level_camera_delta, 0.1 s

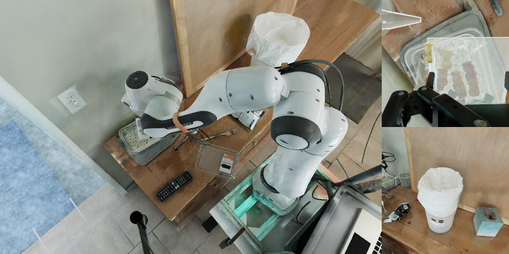R -181 925 477, -2 100 7, 23 7 -97, 87. Camera 1073, -1 89 45, 100 2 0

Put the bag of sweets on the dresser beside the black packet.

R539496504502517505501
